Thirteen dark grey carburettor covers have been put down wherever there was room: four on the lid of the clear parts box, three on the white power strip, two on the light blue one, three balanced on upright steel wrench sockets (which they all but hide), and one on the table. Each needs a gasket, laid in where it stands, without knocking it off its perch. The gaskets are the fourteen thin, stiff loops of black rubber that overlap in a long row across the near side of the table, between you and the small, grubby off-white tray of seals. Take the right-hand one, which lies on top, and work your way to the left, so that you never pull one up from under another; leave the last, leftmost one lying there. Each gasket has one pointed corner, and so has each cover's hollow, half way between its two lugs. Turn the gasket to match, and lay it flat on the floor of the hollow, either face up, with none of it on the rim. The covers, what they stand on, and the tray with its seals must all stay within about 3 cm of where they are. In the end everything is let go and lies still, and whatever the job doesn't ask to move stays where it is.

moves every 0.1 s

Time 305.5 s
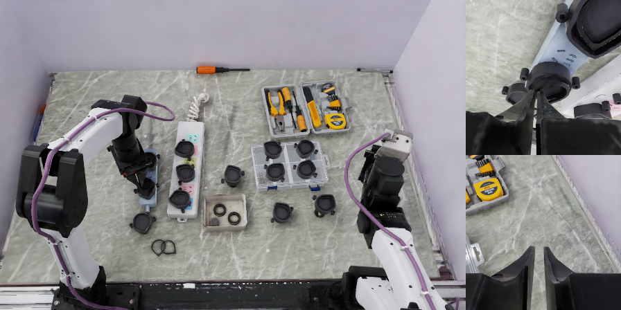C559 R592707372537530588593493463010 L440735366493600498589507545003

hold
hold
hold
hold
L501500498
L501500498
L501500498
L501500498
L501500498
L501501498
L501501498
L501500498
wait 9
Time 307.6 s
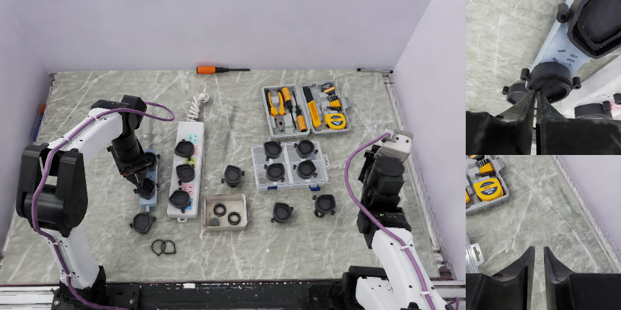C559 R592707372537530588593493463010 L440735365494600498589507545003

hold
hold
hold
L500500499
hold
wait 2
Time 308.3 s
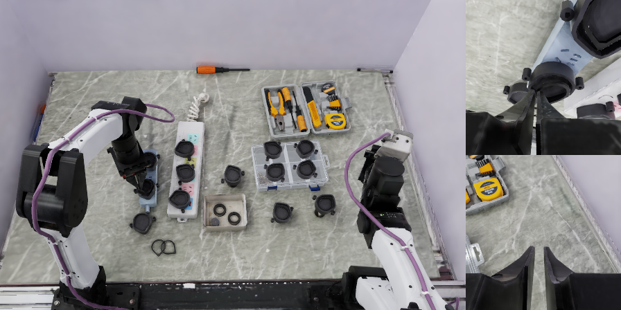C559 R592707372537530588593493463010 L440735365493600497589507545003

L500498501
L500498501
L500498501
L500498501
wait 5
L501500502
L502500504
L501500504
L501500504
L501500504
L501500504
L501500504
L501500504
L501500504
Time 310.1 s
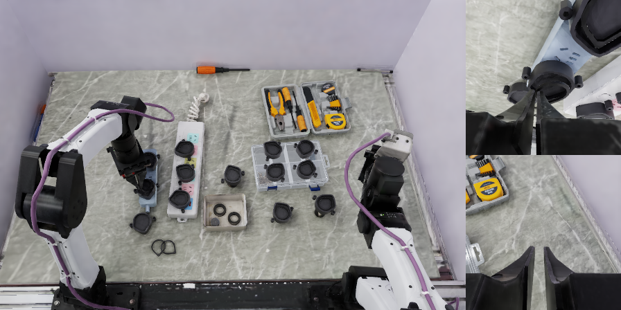C559 R592707372537530588593493463010 L440735365494600498589507545003

L501500504
L501501502
L500502500
L500503498
L500503498
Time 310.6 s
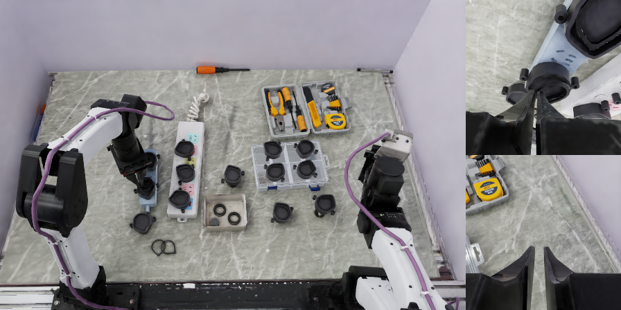C559 R592707372537530588593493463010 L440735366494600498589507545003

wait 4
L499501496
L499501493
L499501492
L499501492
L499500493
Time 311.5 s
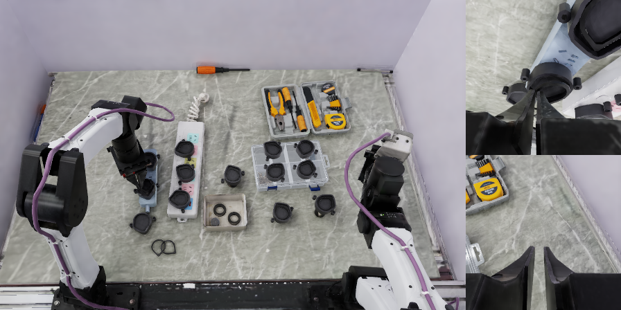C559 R592707372537530588593493463010 L440735365493600497589507545003

L499499494
L499499495
L499498496
L500496499
L500496501
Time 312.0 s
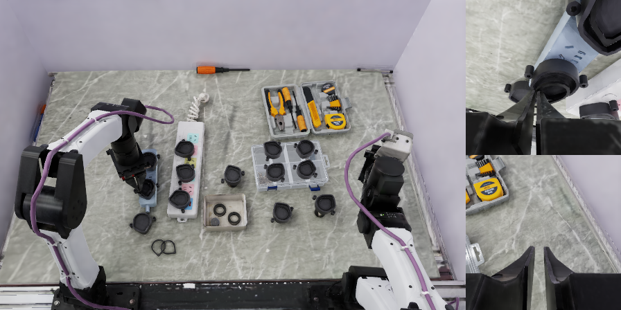C559 R592707372537530588593493463010 L440735363493600496589508545003

L500498501
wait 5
L501501505
L502501509
L503501513
L503501516
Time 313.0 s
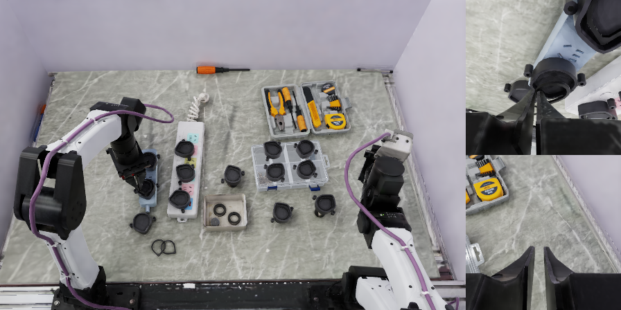C559 R592707372537530588593493463010 L440735364494600497589507545003

L504501517
L504500516
L503500516
L503500514
L502500510
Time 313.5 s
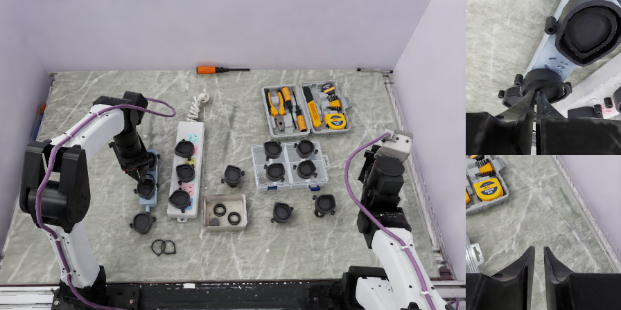C559 R592707372537530588593493463010 L441735369494600499589506545003

L501500506
L501500504
L501500504
L501500504
hold
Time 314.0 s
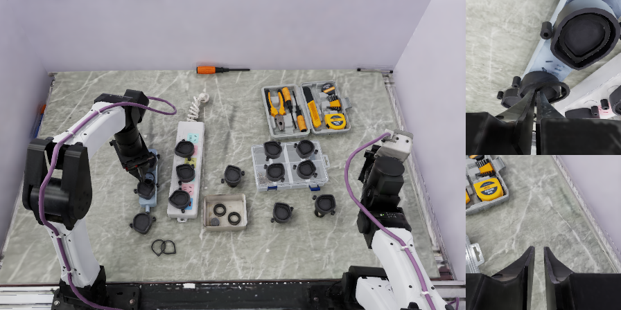C559 R592707372537530588593493463010 L441735370494600498589507545003

hold
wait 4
L500500497
L499499493
L498499491
L498498488
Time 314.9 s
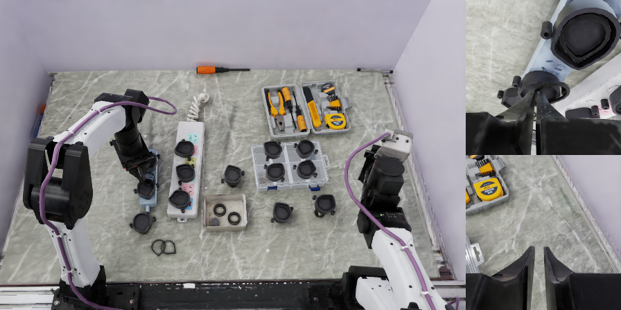C559 R592707372537530588593493463010 L441735370493600497589507545003

L497498485
L497496484502500500497
L497494487503500500497
L498494492504500500497
L499496495503500500497
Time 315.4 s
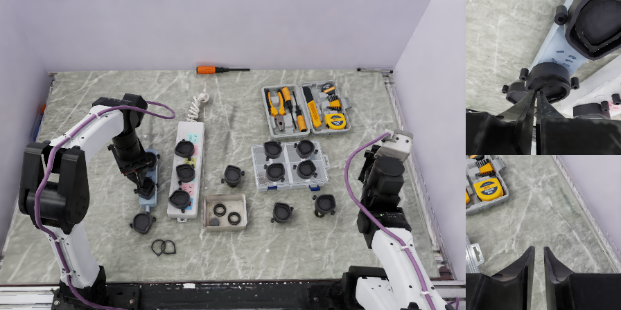C559 R592707372537530588593493463010 L440735366493600496589508545003

L499498495
L499499495
L499499495
L499498497
L499497500
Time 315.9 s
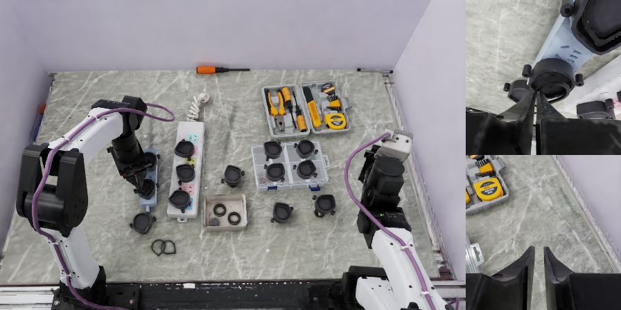C559 R592707372537530588593493463010 L440734364493600496589508545003

L500498502
hold
hold
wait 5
L499503500
L499505501498501500497
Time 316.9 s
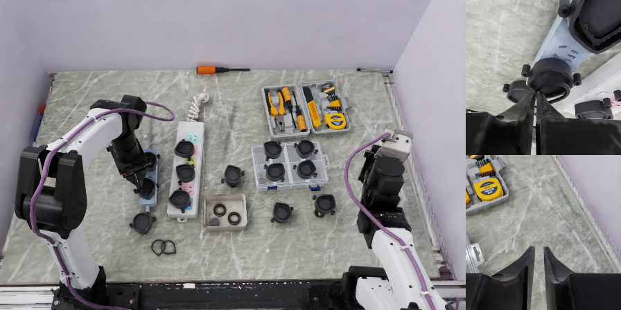C559 R592707372537530588593493463010 L440734365493600498589507545003

L500504501
L500504501
L500504501
L500504501
L500504501
L500504501
L500504501
L500502501
hold
L500498502
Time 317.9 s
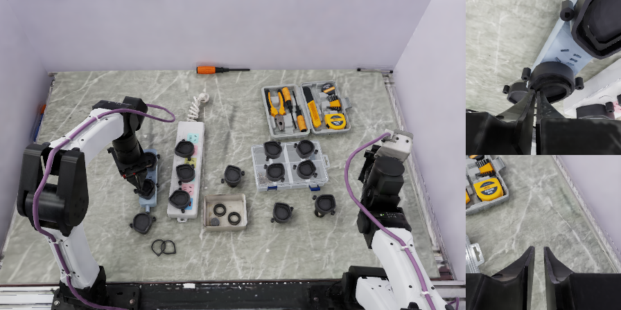C559 R592707372537530588593493463010 L440736365493600496589508545003

L500497502
L500497502
L500498502
L500498501
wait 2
L501502499499499500497
L500505498498499500497
L500508498497499500497
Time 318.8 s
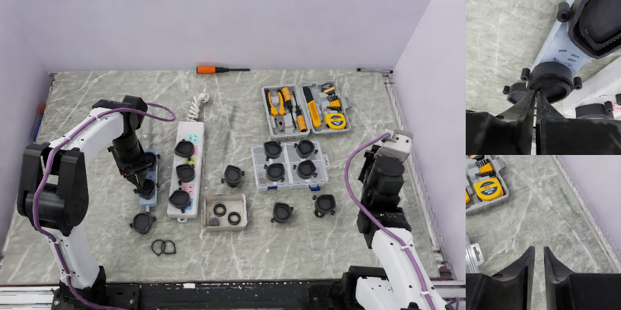C559 R592707372537530588593493463010 L440735365493600496589508544003

L500507498
L501505498
L501502499
hold
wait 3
L500501500500500500514
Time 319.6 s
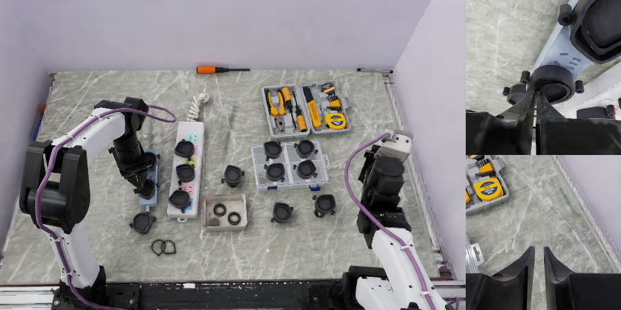C559 R592707372537530588593493463010 L440737365493600494589509544003

L500501500500500501507
L500501500500500501505
hold
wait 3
L500489500501499500500
L500478502502499500500
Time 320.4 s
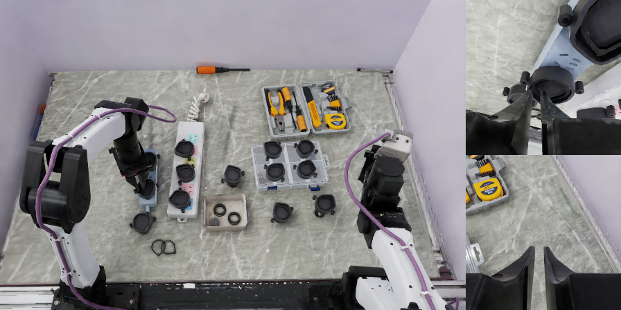C559 R592707372537530588593493463010 L440737365493600494589509544009

L505474491503500499500
L509474477
L514480460501502499500
L518486448
L518492445498502499500
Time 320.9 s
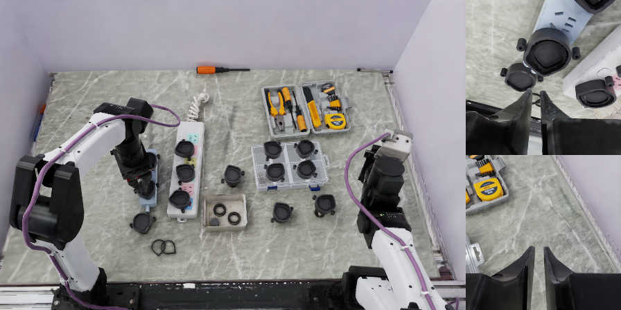C559 R592707372537530588593493463010 L445730358493600499591506542009

L518497446498501498500
L517498448
L514499456
L515501458500500498500
L515505458
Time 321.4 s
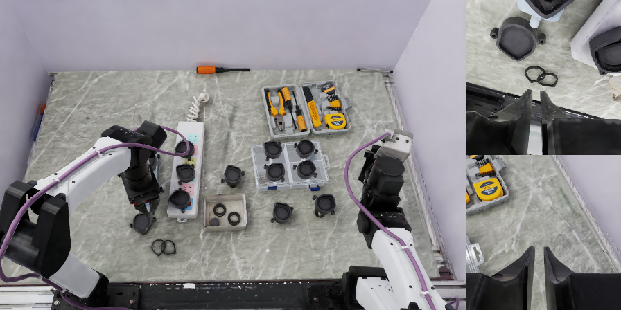C559 R592707372537530588593493463010 L451729342494600498592506539009

L514511456500501498500
L514513459500501497500
L512518470501500497500
L510520478502500496500
L507517487502499497500
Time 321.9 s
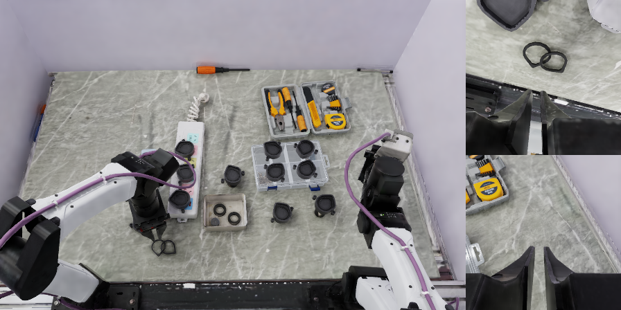C559 R592707372537530588593493463010 L456734328495600497593506536009

L504516491502499497500
L504514495502499497500
L502515495502500497500
L502512494
L501511495
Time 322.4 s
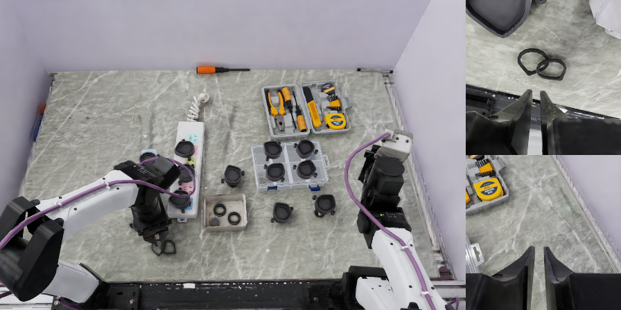C559 R592707372537530588593493463010 L457739328497600499593503536009

L501511495
L500513495
L499514494
L499514494
L499512493
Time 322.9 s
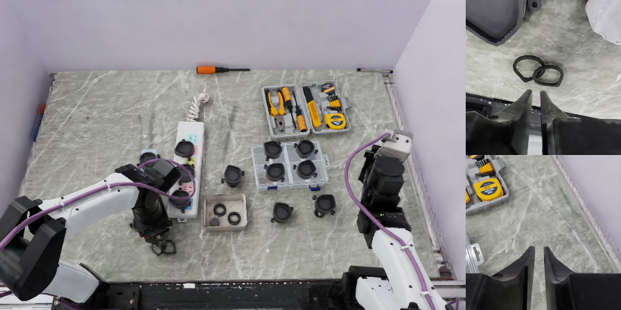C559 R592707372537530588593493463010 L457741328498600500593501536009

L498509493
L498507493
L498507492
L497507492
L497507492
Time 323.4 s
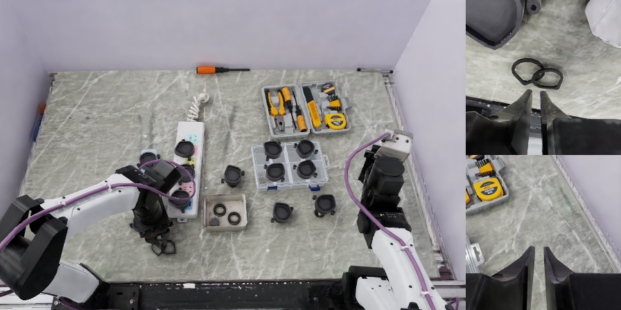C559 R592707372537530588593493463010 L457742328498600500593501536009

L498505493
L500502496
hold
hold
hold
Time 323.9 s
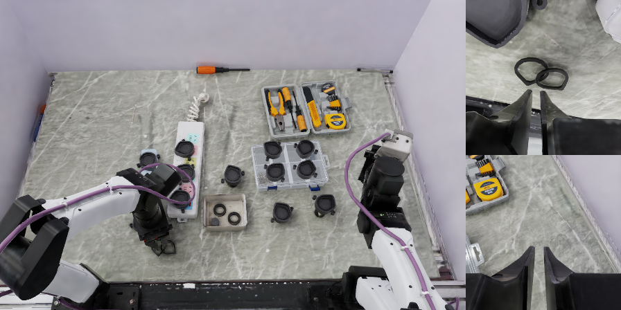C559 R592707372537530588593493463010 L457743326498600499593502536009

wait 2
L499503500500500500507
L499506500500500500507
L500509500500500500505
L500510501
L501511502
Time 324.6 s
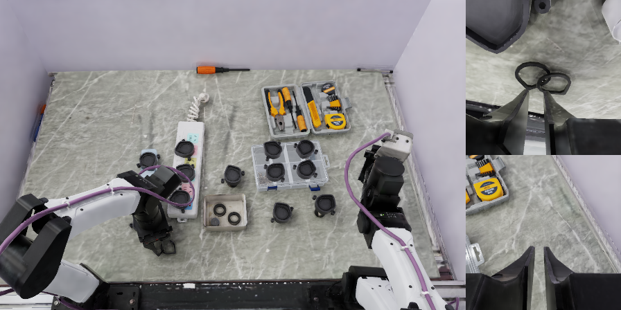C559 R592707372537530588593493463010 L456746326498600499593502536016

L501511502
L501507502
L501504502
L501502502
L501501502
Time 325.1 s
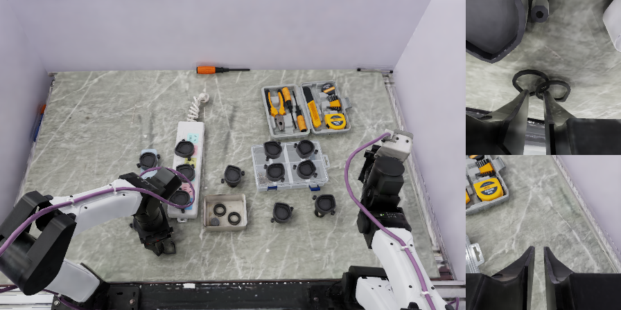C559 R592707372537530588593493463010 L457748326498600500593502536016

L500501501
hold
hold
hold
hold
L500500501500500500484
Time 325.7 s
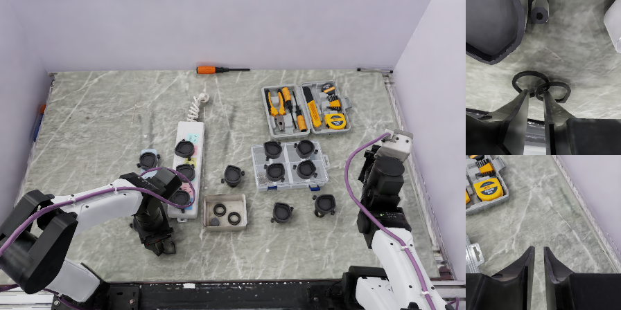C559 R592707372537530588593493463010 L457748326498600499593502536012

L500500501500500500484
L500500501500500500492
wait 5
L502488502501500499497
L503477503503500498497
L502463506503505499497
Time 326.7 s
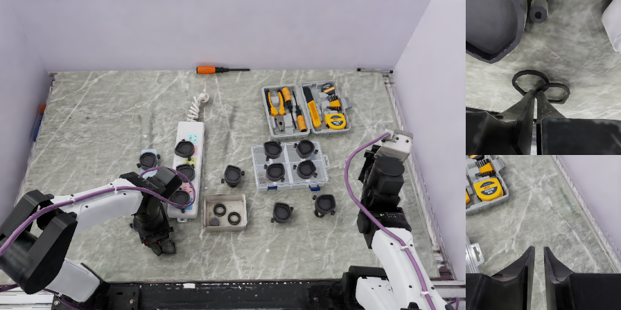C559 R592707372537530588593493463010 L457746327498600499593502536004

L500450509503510499497
L489447518502517501497
L476450522501522503497
L464465525499525506497
L459479527499528507497
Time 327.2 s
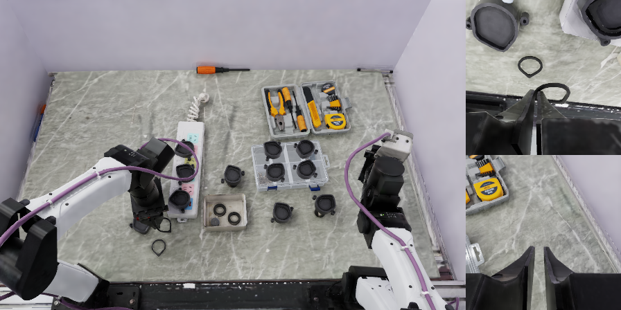C559 R592707372537530588593493463010 L455730337501600505598498520004

L468491516498523507497
L471498516498525507497
L473499519500526506497
L474503524501528506497
L476507524502527505497
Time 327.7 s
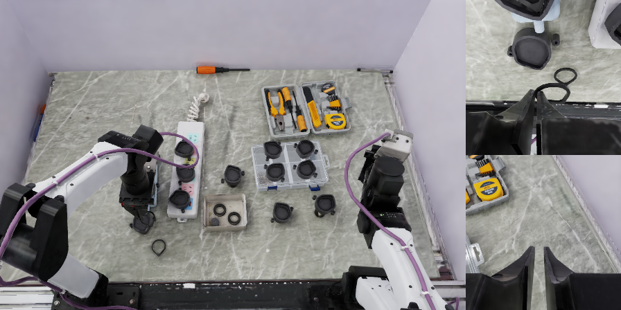C559 R592707372537530588593493463010 L445732342495600499600505493004

L484505519503522504497
L490507517504518503497
L493507514505515502497
L494510512504513502497
L494508508503510502497
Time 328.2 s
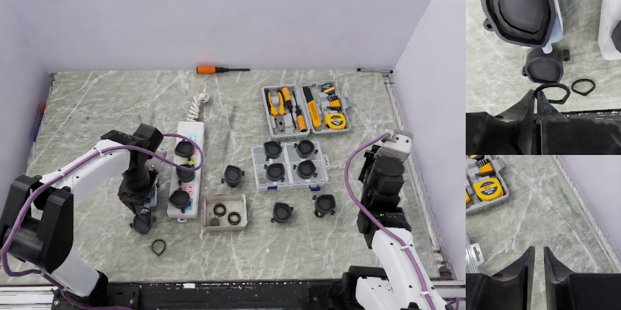C559 R592707372537530588593493463010 L443735346494600503596506474004

L494510503502507503497
L494510501501504502497
L494511500501503502497
L495511500501502502497
L495510501
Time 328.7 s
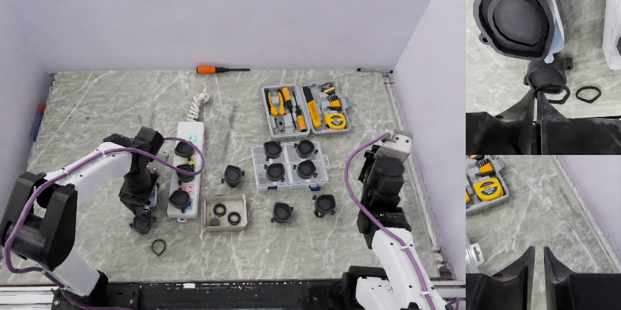C559 R592707372537530588593493463010 L442739347494600503596507471004

L496507501
L496505501
L496503500
L495502499
L495502499
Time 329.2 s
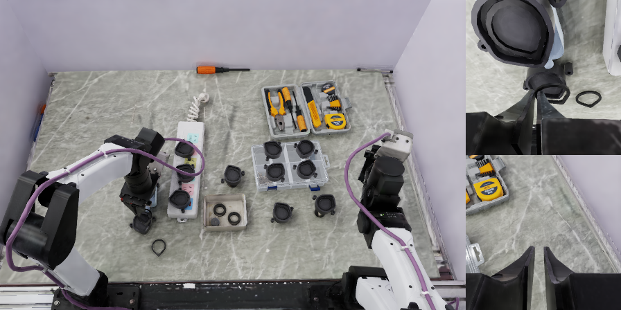C559 R592707372537530588593493463010 L442740347494600504596507471004

L495502498
L496501499
L497500500
L498499501
hold
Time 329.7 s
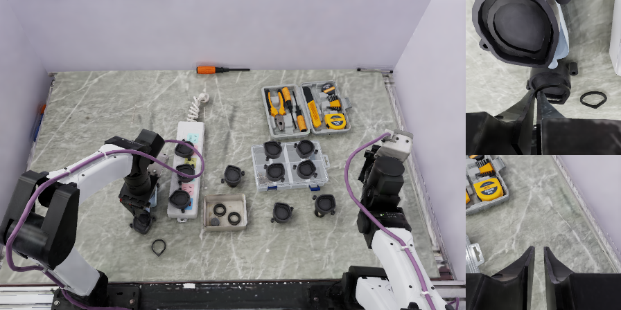C559 R592707372537530588593493463010 L441740347492600504595509470004

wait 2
L499502499499500500497
L498504498497500501497
L497507497496500501497
L497508497495499502497
L497506497496499501497
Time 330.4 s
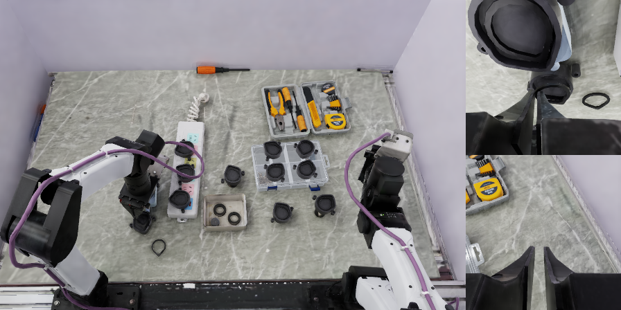C559 R592707372537530588593493463010 L441742346491600502595509469004

L498504498
hold
hold
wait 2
L499504498497500501497
L499506496496500501497
